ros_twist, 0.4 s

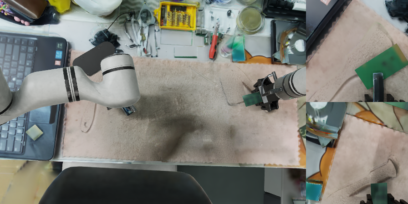R 293 -366 48, 0 0 -100, -95 -32 0, 31. L 269 19 16, 0 0 -100, 57 -82 0, 34. Camera 156 11 862, 13 -10 -99, 4 -99 10

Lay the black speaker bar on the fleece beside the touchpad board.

right_twist: {linear: {x: 0.000, y: 0.000, z: 0.000}, angular: {x: 0.00, y: 0.00, z: 0.00}}
right_gripper: {position: 0.024}
left_twist: {linear: {x: 0.001, y: 0.001, z: -0.005}, angular: {x: 0.00, y: 0.00, z: -0.01}}
left_gripper: {position: 0.035}
